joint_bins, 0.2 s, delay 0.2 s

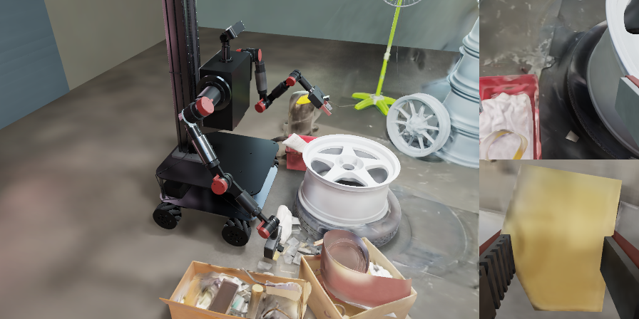R joints 127 -75 -101 -16 37 60 -17, 407 -372 53, -3 22 -98, -8 -97 -21, 42. L joints -97 -84 109 -134 8 94 -19, 542 398 503, 73 0 -68, 2 -100 1, 70. Torso joints 118. Base. Camera 629 -1595 1467, -25 79 -56, 95 31 0

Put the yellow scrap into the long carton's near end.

106 144 146 87 134 155 125 106 128 128 128 128 128 128 128 255 128 128 128 128
